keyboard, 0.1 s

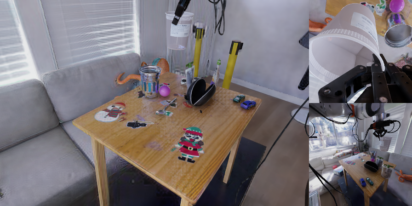R 84 129 837, -35 90 24, -29 13 -95, 5. Camera 433, 0 52 86, 100 -1 0

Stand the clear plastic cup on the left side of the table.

> d1 s13 q1 x5
